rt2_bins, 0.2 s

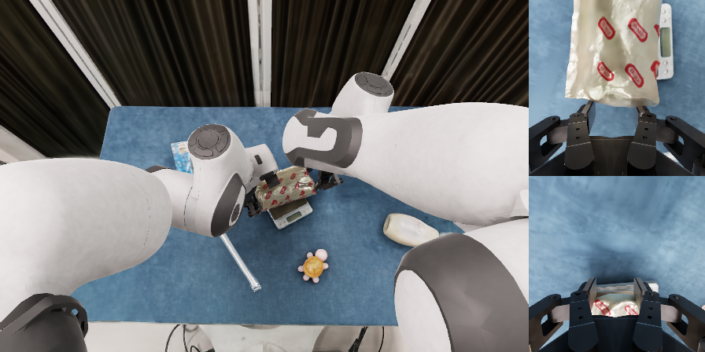R 516 -152 65, -10 20 -97, -92 -38 1, 43. L 460 8 63, 5 -14 -99, -92 -39 1, 43. Camera 179 -34 851, 40 1 -92, -2 -100 -2

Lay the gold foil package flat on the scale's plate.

0 128 128 121 128 128 128 127 128 128 120 128 128 128 127
